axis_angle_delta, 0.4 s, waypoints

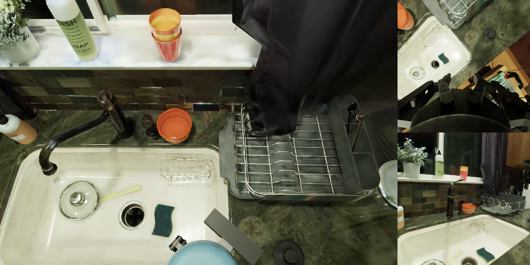R 347 -81 270, 3 -1 -100, -66 -76 -1, 60. Camera 358 -74 823, 45 1 -89, 1 -100 -1

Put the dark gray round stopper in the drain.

position: 1.5 -16.5 -11.7; rotation: 0.62 0.73 0.28 1.4; gripper: 6.0
